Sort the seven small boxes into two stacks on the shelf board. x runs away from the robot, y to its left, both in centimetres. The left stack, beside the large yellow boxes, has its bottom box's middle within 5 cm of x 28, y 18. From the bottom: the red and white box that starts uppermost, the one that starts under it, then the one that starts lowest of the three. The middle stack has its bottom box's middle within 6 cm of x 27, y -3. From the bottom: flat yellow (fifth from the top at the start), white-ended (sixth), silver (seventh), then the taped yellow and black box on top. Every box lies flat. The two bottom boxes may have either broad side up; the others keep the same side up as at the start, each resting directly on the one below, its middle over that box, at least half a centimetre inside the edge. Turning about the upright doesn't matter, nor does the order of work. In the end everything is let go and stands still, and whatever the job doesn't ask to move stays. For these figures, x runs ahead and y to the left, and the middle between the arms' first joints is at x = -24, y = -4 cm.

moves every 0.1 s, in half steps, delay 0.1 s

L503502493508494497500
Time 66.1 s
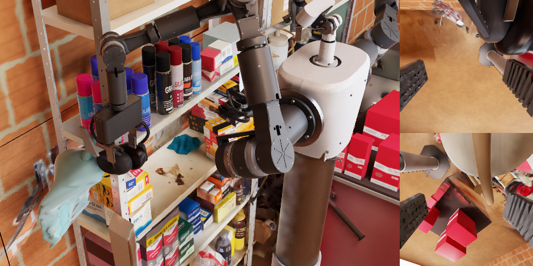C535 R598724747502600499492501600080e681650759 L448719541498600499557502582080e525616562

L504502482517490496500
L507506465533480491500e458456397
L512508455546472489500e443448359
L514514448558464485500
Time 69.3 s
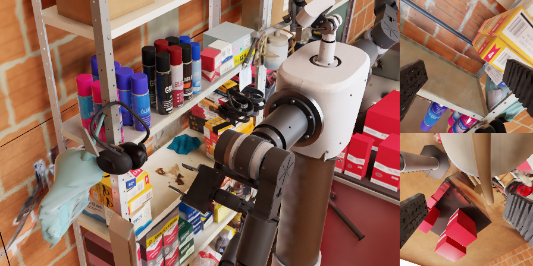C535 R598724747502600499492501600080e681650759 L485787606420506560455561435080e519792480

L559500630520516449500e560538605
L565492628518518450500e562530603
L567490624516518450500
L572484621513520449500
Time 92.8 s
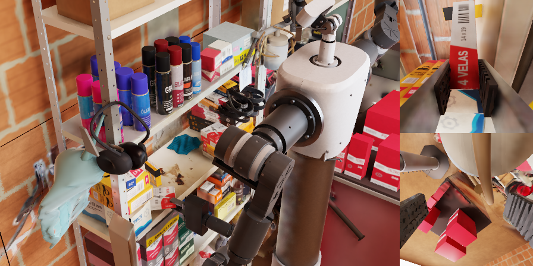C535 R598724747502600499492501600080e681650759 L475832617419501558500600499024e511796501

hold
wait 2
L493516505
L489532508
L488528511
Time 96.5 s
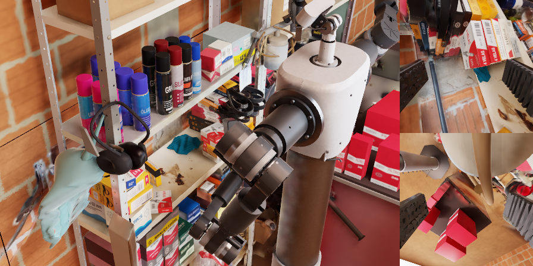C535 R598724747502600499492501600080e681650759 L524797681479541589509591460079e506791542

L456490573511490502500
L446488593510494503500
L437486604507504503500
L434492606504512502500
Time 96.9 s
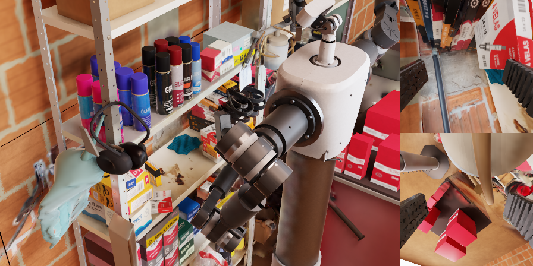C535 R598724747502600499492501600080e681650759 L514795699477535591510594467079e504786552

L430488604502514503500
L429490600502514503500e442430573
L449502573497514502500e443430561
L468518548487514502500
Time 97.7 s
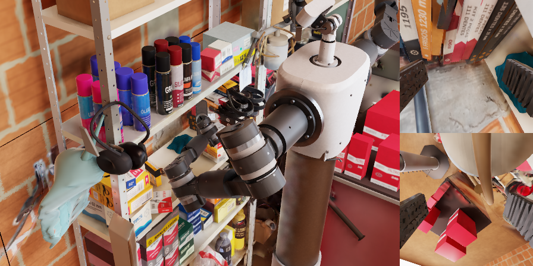C535 R598724747502600499492501600080e681650759 L501802722496547588502588453079e485764572

L517502473
L522502472
L522502472
L523502471e492508481
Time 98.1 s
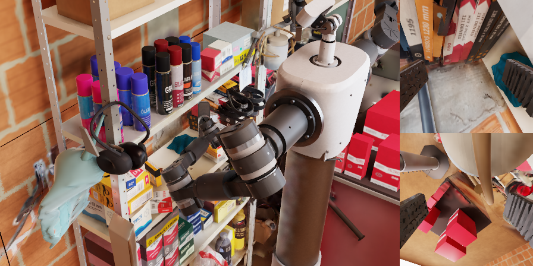C535 R598724747502600499492501600080e681650759 L506801716496546589501589454079e483765569

L519502474e491506484
L514504478
L509482489512500499500
L503462498523500501500
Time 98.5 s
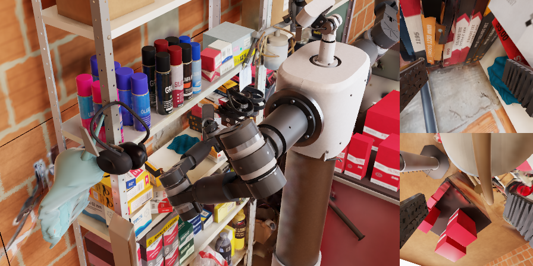C535 R598724747502600499492501600080e681650759 L509800712496543590501590457079e484769564

L510472480523496501500
L522484465519492499500
L541500437516486498494
L559512414516482498494
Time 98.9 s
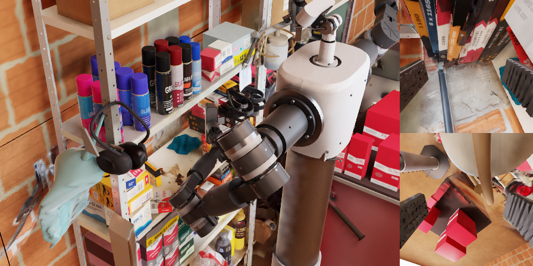C535 R598724747502600499492501600080e681650759 L512793706490528596501596472076e495782553

L565518405516482498493
L569522401514482500494e601562408
L558532417513488501490e577542418
L544538434514496502492
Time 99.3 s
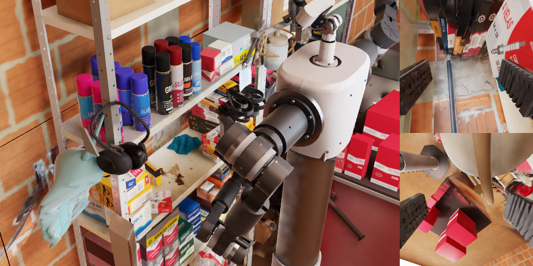C535 R598724747502600499492501600080e681650759 L526795687478514597503599486066e511794537

L524564458514506502486
L508582477515514504488
L495572486512514506489
L493558490510512507492
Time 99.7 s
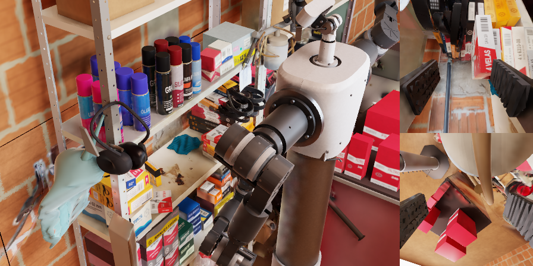C535 R598724747502600499492501600080e681650759 L529810680485503599502600497049e511796529

L494532495505506504500
L498508501
hold
hold
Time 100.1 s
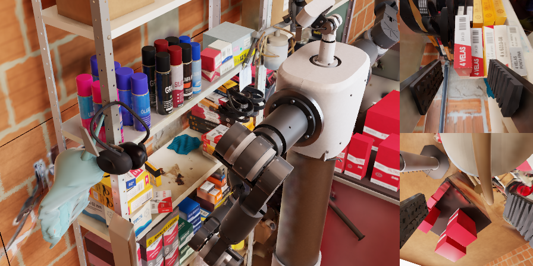C535 R598724747502600499492501600080e681650759 L529814679488501599500600499047e506794532

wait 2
L496498522500500500494
L493498545500500500494
L494494551501500502493
L495494548501500502494
L498496528500500500469
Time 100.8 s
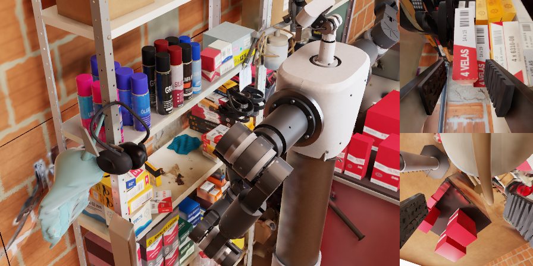C535 R598724747502600499492501600080e681650759 L527813689487500599500600500038e506793538

L500494510500500500471
L500498500500500500485
L500500500500500500485
L500500500500500500485
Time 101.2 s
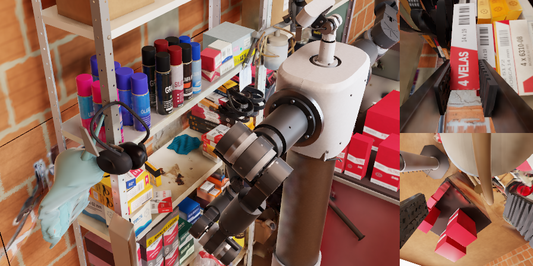C535 R598724747502600499492501600080e681650759 L527813690488500599500600500024e506792540

hold
L496480488
L492460479
L470470455
L452490433502498499490
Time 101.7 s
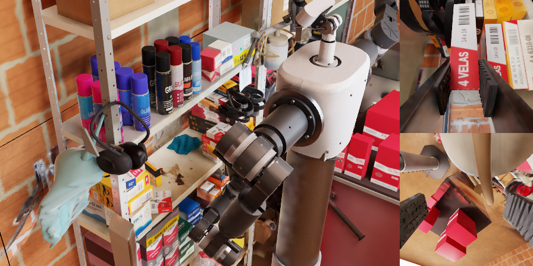C535 R598724747502600499492501600080e681650759 L525807686488500599500600500024e503793533

L429514411500494500490
L414528397498494501490
L408532391498494501490
L408532391
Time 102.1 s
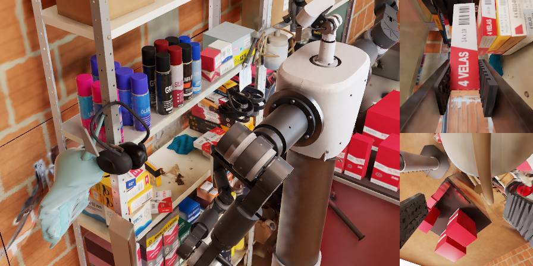C535 R598724747502600499492501600080e681650759 L509810666484500599501600500024e494791515

L407534390
L405534391497496502490e449460404
L403534392e450454410
L409532393498500501490
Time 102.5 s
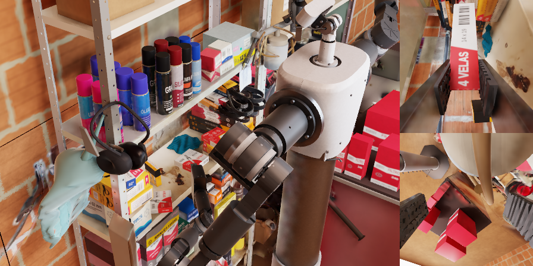C535 R598724747502600499492501600080e681650759 L491816643482500598501600500024e482782497

L409534393
L405534391498502504490
L410532397
L409530400
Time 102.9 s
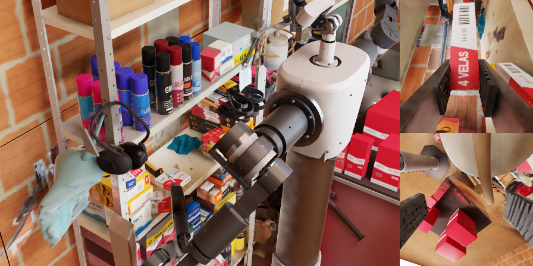C535 R598724747502600499492501600080e681650759 L473822622485499599501600501024e472772484

L430522422
L450518444497502502490
L476508473
L491502494
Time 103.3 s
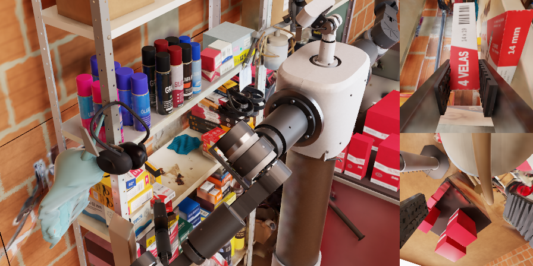C535 R598724747502600499492501600080e681650759 L462827609485501599500600499024e468765478

hold
hold
hold
L500514507500496500490
L500532514500492500490
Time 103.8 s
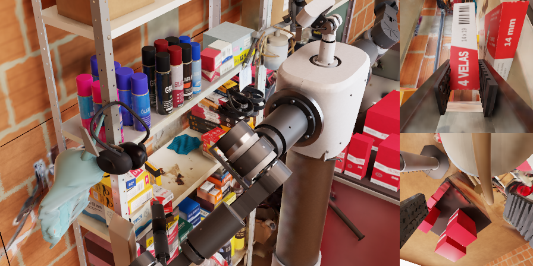C535 R598724747502600499492501600080e681650759 L462827610485501599499600499024e468766479

L506530518
L503524518
L500512510500500500519
L501502504500500500519
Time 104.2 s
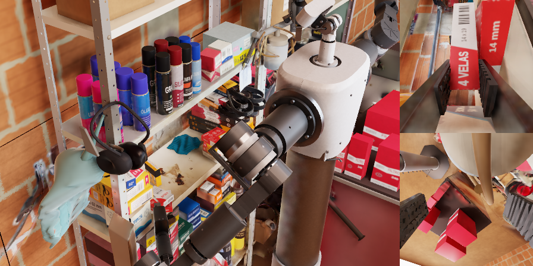C535 R598724747502600499492501600080e681650759 L462832613482501598500600499032e470769482

L500500500500500500510
hold
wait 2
L505500477
L510500451
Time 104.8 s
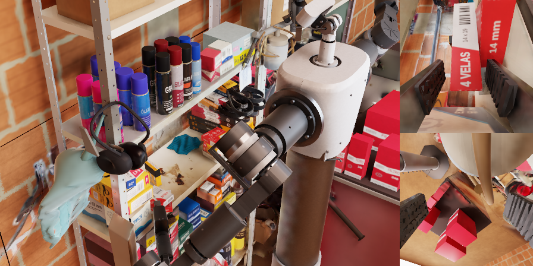C535 R598724747502600499492501600080e681650759 L462831612482500598500600500042e471769481

L517498456497498500505
L528494470497498500505
L553478506493500497520
L574466538490498497519
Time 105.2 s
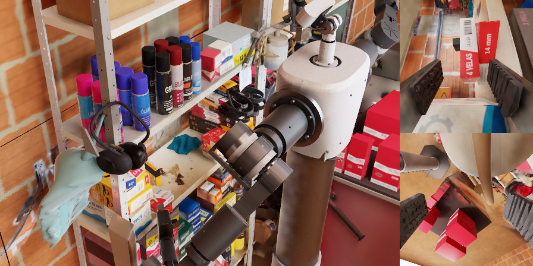C535 R598724747502600499492501600080e681650759 L469830606481504598499600496060e473769476

L587458563489498495517
L595456577487500495512
L591456590488500494506
L585460599487498492500
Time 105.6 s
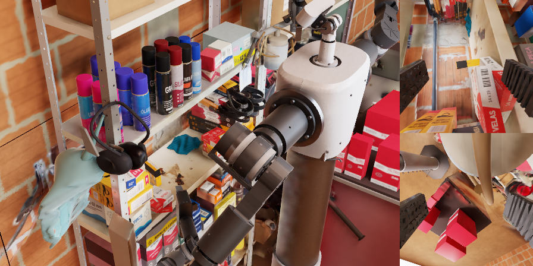C535 R598724747502600499492501600080e681650759 L486821622480515597500599485079e481776478

L583460606487500492500
L585458609490500493500
L581460609488498494500e544552606
L583458613487500492500e520538628
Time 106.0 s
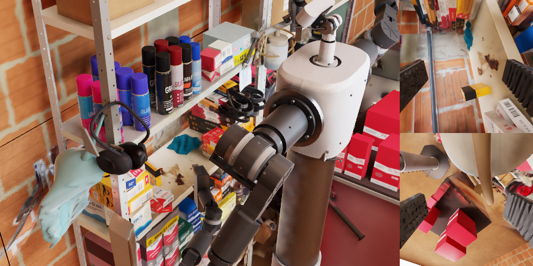C535 R598724747502600499492501600080e681650759 L501815644478527594504596473079e493788494

L586456613489502491500
L583452613489502495500
L578454609489502495500
L574454604489500495500
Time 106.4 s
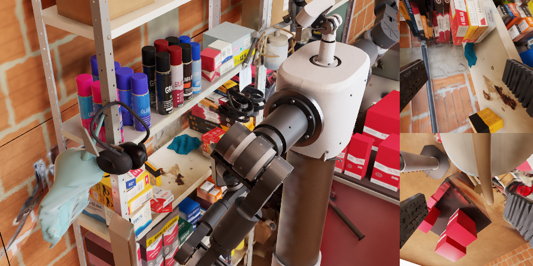C535 R598724747502600499492501600080e681650759 L517808666480538590508592463079e496792521

L561460582493502497500
L545470559496502498500
L519484530
L507492510
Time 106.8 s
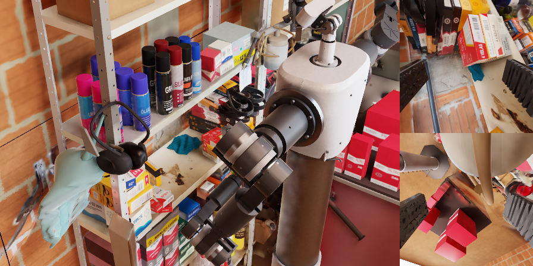C535 R598724747502600499492501600080e681650759 L526802679481542589510591459079e500790539

hold
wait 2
L490498520
L481496538
L468492565498502501500
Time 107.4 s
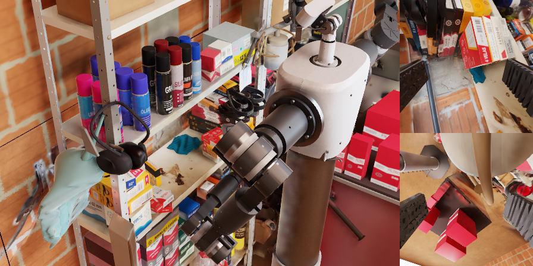C535 R598724747502600499492501600080e681650759 L524803682481543588510590458079e499788544

L456488583
L451486594
L449490598498502501500
L450492599
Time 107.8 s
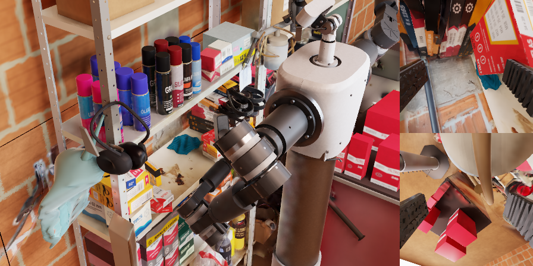C535 R598724747502600499492501600080e681650759 L515802701483545588509589456079e496781557

L449490600498500501500
L451494594
L457490585500502500500
L471512555492502499500e492444557
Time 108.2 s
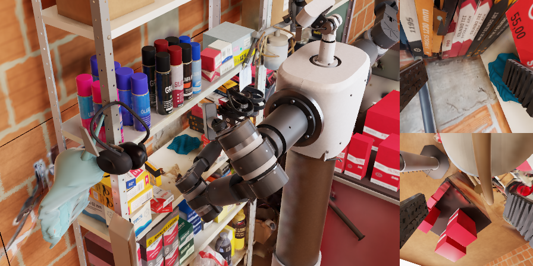C535 R598724747502600499492501600080e681650759 L505802720484546587510589455079e495770572

L483526532484500499500e490446549
L490534514480500500500
L498540504479500498500
L509520489489500498500
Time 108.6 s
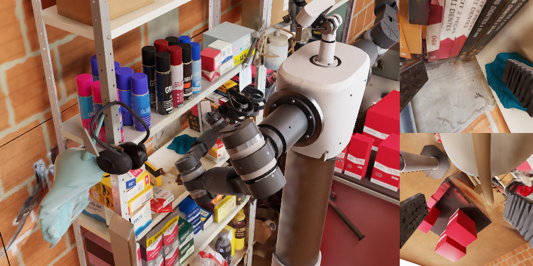C535 R598724747502600499492501600080e681650759 L503810724486558580511581443079e494763580

L519500474
L523500467
L522504465e477508477
L520504469e477504482
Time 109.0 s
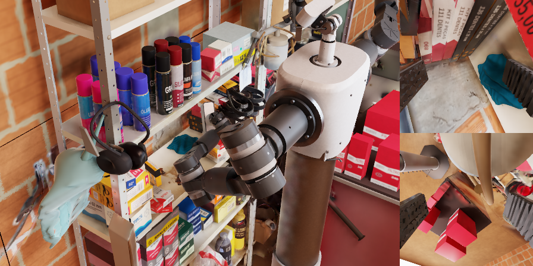C535 R598724747502600499492501600080e681650759 L507809718485559580511581442079e492763578

L515500472
L508480484511500502500
L502458496522500504500
L509466481524502503500
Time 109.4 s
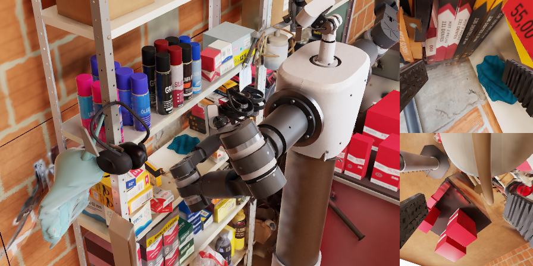C535 R598724747502600499492501600080e681650759 L509805715484552584509586449079e490767572

L516478464524502503500
L532496431525504504495
L547510405525506504495
L550520391524506503492
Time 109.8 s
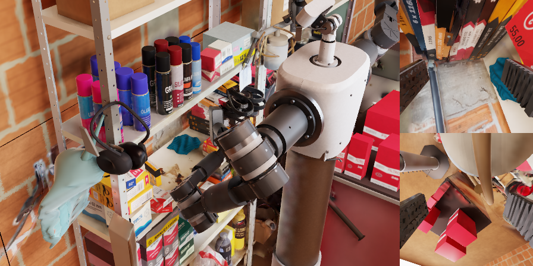C535 R598724747502600499492501600080e681650759 L517800703486532594504595468076e493779555

L553522386526508501494
L544530400523506501492
L534542417520502500493
L519564447518502502486
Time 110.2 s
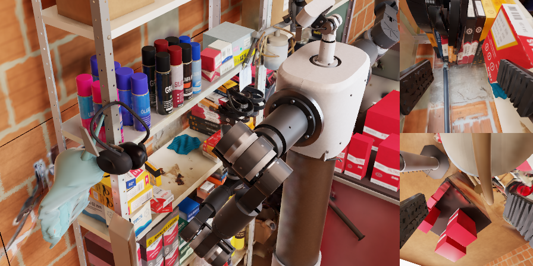C535 R598724747502600499492501600080e681650759 L527802683491512599502599488066e500791534

L506586471517500503488
L500580486513498505489
L501564492511500505492
L500532497
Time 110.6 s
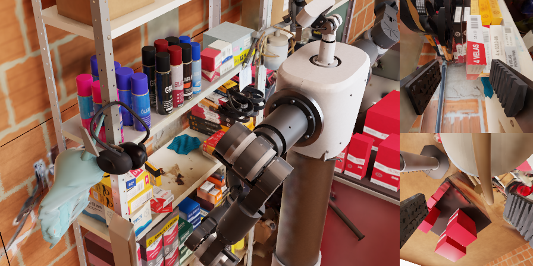C535 R598724747502600499492501600080e681650759 L528819678490501599501600499049e502793530

L500508500
hold
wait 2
L499500513
L497498527
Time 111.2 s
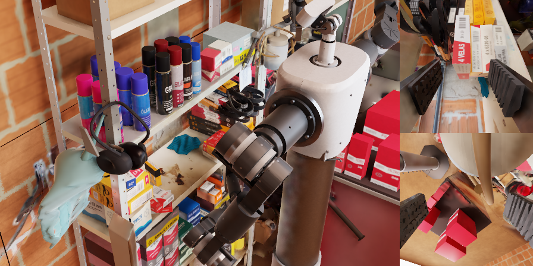C535 R598724747502600499492501600080e681650759 L528820679490501600500600499048e502792533

L496496540500500500492
L497496544500500500492
L498494538501502502495
L499494530
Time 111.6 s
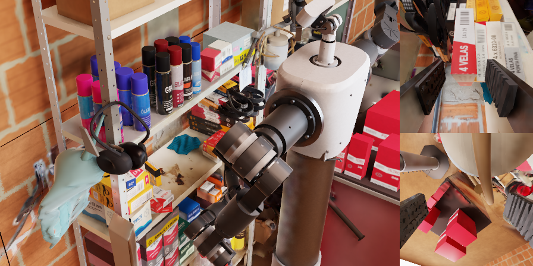C535 R598724747502600499492501600080e681650759 L527819686490501600500600500041e502791539

L499496516500500500468
L501498504500500500468
L500500500500500500483
L500500500500500500483
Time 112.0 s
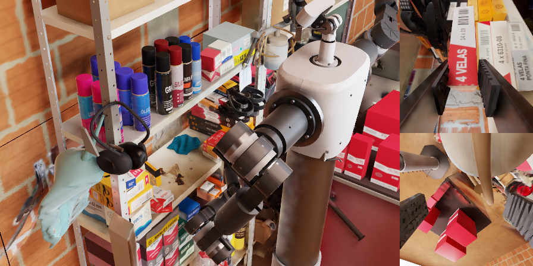C535 R598724747502600499492501600080e681650759 L527819688491500600500600500026e502791540

L500500500500500500483
hold
L495480486
L490462475500498500490
L465472451502488499490
L444490429500480497490
L427508412499472498490
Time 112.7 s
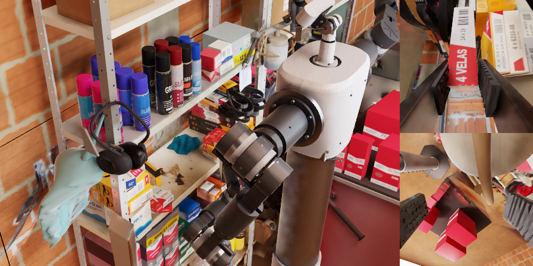C535 R598724747502600499492501600080e681650759 L520813680483500599499600500026e502793530

L416516400499466498490e536524403
L417520394499466498490e540520405
L417520390499466498490
L423520388499466498490
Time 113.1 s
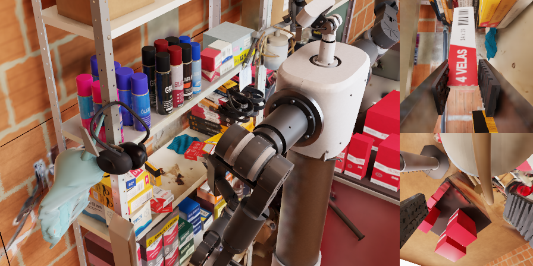C535 R598724747502600499492501600080e681650759 L502815658459500591500600500026e508796512

L427520387499466498490
L430520385497468500490
L432518384499468498490
L436518386499468498490
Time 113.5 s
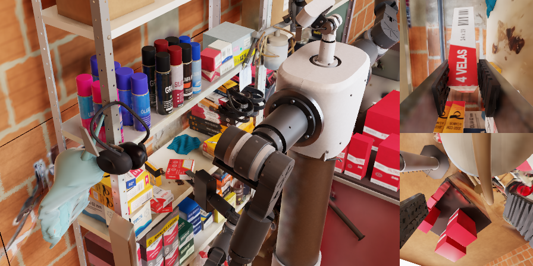C535 R598724747502600499492501600080e681650759 L486818634437500577500600500026e513796498

L439518391497468500490
L455512419499476498490
L470508445499484498490
L486506473500492500490
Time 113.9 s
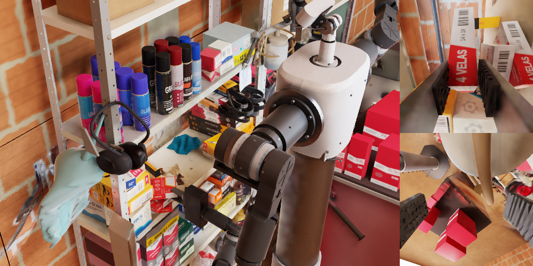C535 R598724747502600499492501600080e681650759 L476820616423501564501600499026e517795489

L497502492
hold
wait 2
L492516506500498500490
L485532510500494500490
